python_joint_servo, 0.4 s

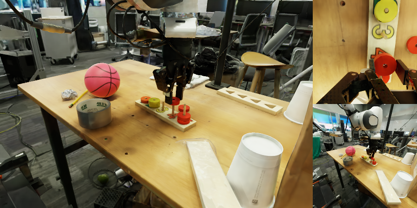R joints -1 14 -6 -124 2 138 85, 558 -66 70, 0 0 -100, 100 -6 0, 35. Camera 148 -384 305, 65 61 -44, 69 -72 2
arm.servo_j([-0.015, 0.243, -0.103, -2.170, 0.033, 2.417, 1.486])
arm.gripper.move(0.035)

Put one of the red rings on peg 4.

arm.servo_j([-0.015, 0.253, -0.103, -2.173, 0.036, 2.428, 1.486])
arm.gripper.move(0.000)
